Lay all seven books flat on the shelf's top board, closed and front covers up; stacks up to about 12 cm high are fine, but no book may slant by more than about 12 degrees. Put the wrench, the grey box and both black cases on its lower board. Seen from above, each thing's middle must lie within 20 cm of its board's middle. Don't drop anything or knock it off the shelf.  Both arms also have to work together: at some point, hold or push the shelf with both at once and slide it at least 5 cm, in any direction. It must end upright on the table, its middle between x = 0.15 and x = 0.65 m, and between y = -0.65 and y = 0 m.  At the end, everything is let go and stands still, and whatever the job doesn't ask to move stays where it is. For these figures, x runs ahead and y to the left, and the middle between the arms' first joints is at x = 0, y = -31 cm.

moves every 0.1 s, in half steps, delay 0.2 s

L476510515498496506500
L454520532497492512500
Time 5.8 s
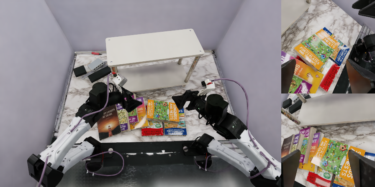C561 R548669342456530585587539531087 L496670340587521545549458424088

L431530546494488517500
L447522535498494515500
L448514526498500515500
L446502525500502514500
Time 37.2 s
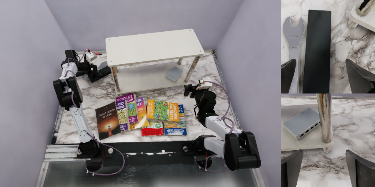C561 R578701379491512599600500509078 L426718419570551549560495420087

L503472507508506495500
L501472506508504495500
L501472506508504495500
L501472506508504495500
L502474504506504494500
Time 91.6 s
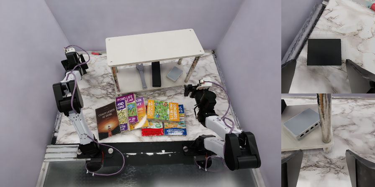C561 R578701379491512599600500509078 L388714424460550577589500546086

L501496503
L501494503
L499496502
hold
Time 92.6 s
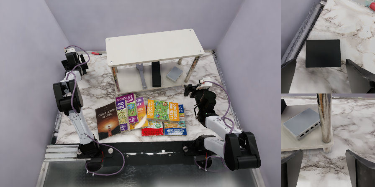C561 R578701379491512599600500509078 L388715424461550578590500545086

L490552515508498479500
L496542514508500479500
L502520511510500485500
L504510512509500487500
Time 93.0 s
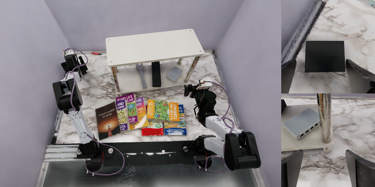C561 R578701379491512599600500509078 L385722426463551578589494546086

L504510512510500488500
L502518511509500487500
L501524510506500487500
L500524507504498486500
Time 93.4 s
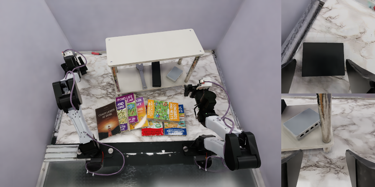C561 R578701379491512599600500509078 L385724427466549580589488545086

L502520508506498487500
L503510507505500489500
L503504507504500493500
L504502505503500495500
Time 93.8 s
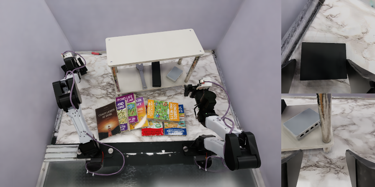C561 R578701379491512599600500509078 L384727428467550580588484545086

L505500503
L505504503
L504506500
L504504500
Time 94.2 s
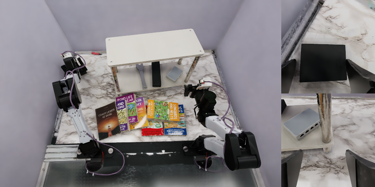C561 R578701379491512599600500509078 L384727428468549581588483545086

L504504500
L503504499
L503504499
hold
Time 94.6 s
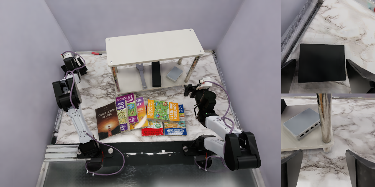C561 R578701379491512599600500509078 L384727429468549581587481545086

hold
L510502504
L519502507
L527502513
L531500515
L526498514
L520496510
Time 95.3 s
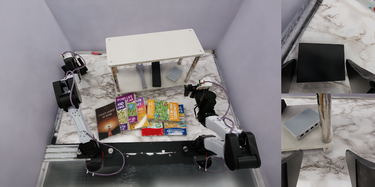C561 R578701379491512599600500509078 L385728429469549581587480545086

L510496506
L503496502
L503508502496496507500
L505518503494496513500
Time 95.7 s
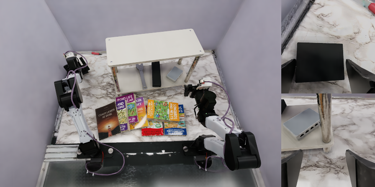C561 R578701379491512599600500509078 L388728430470549582587480544086

L505526503492498516500
L503522502493500515500
L502518501492500516500
L499512502494500517500
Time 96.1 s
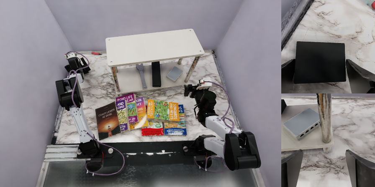C561 R578701379491512599600500509078 L388731430468550580587483546086

L499512502494500517500
L500518500494500517500
L501522498491500518500
L499520497491500513500
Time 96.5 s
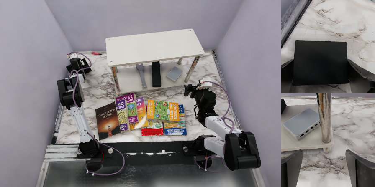C561 R578701379491512599600500509078 L389732431465549580588488546086

L500520496491500511500
L502518494491500506500
L501518491492500505500
L501518491492500505500
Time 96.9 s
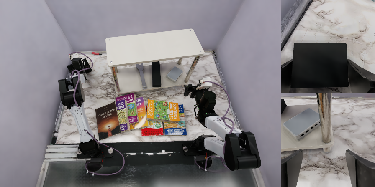C561 R578701379491512599600500509078 L388733432463548580589493546086

L503518492492500505500
L503518492492500505500
L501516491492500502500
L501516491493500500500
L501514491494500498500
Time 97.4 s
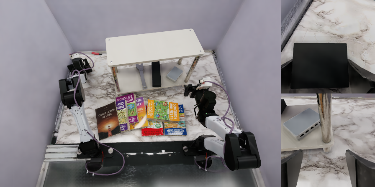C561 R578701379491512599600500509078 L388733432462547579589495546086

L503514492
L501514491
L503514492
L503512492
L503512492
L502512494
L502512494
L502512494
L502512494
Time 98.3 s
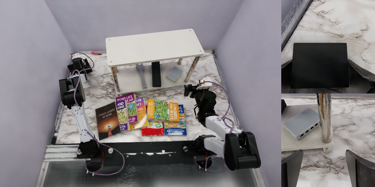C561 R578701379491512599600500509078 L388733432462548579589496546086

L502512494497500498479
L502512494497500498479
L502510494497500498484
L503510495497502498484
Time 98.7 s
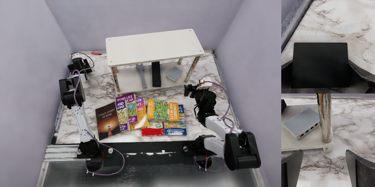C561 R578701379491512599600500509078 L388733432461548579589497546083

L503510495497502498484
L505480496
L504450498496502500490
L503420499
L503392499498502503490
L502366501
L501338510508502510490
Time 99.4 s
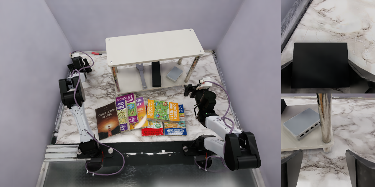C561 R578701379491512599600500509078 L388733431462553576588498547083

L499340521517502511490
L495344530526502512490
L495352535532502513490
L491356540536502514490
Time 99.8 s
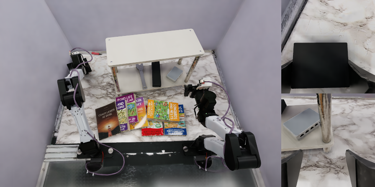C561 R578701379491512599600500509078 L389731427463563568588501547083

L491354544538502515490
L489350547541502514490
L490354548541502514490
L491372544537502512490
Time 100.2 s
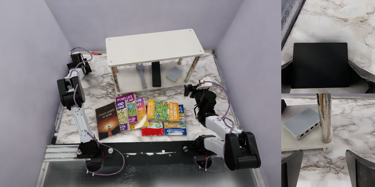C561 R578701379491512599600500509078 L390730426463565567589502546083

L493406533530500509490
L495448523520500506490
L497488512511500502490
L498512506
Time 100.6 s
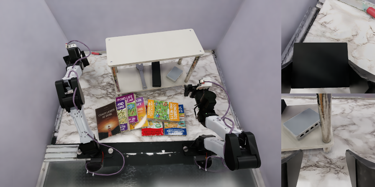C561 R578701379491512599600500509078 L389713431461552576589501546083

L499518502
L501522498
L500524496
L502526494494500498490
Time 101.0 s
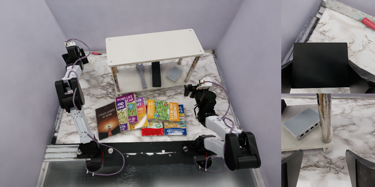C561 R578701379491512599600500509078 L388710433460548578589499546083

L502526494492500497490
L502526494494500498490
L502526494494500498490
L502526494494500498490
L502524494494500498490
L500518496
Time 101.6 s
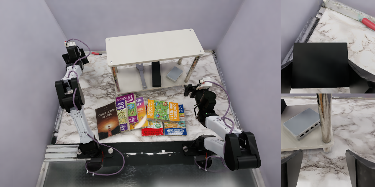C561 R578701379491512599600500509078 L388710433460548578589499546083

L501516498
L501512498
L499508497
hold
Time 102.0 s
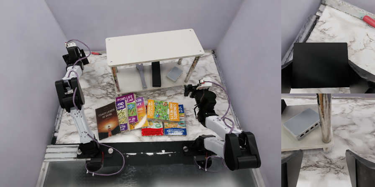C561 R578701379491512599600500509078 L388712432460549578589500546083

hold
hold
hold
hold
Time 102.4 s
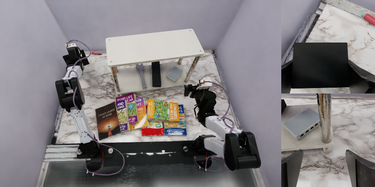C561 R578701379491512599600500509078 L388713432460550577589500546083

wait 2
L502496501
L514482478498498499490
L526468455497494498490
L537452434495490497490
L534432443501490498490
